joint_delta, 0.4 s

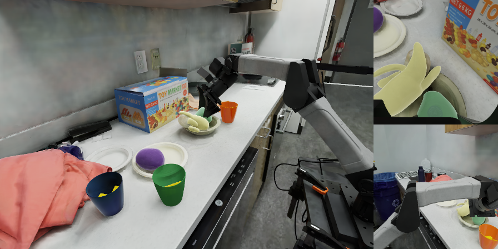R joints -31 140 142 -65 -45 -62, 517 -204 57, 64 44 -64, 63 -77 10, 53. Camera 288 473 374, 37 -81 -45, -92 -39 -5

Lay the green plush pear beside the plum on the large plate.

R488416503535491495489
